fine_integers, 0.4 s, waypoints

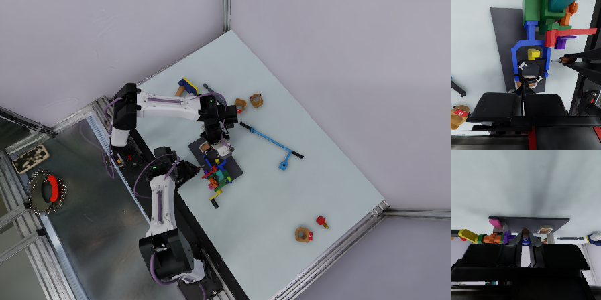R 199 27 68, 26 -4 -96, 4 100 -3, 13. L 320 67 81, -20 -45 -87, -98 9 18, 0. Camera 217 -169 955, 15 21 -97, 81 -59 0
19949,2713,6789,445,28746,-509,1329,32012,6671,8139,18329,-19185,2676,0

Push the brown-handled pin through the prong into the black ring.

20148,2763,6883,496,28709,-460,0,32028,6539,8452,18263,-19217,2803,0
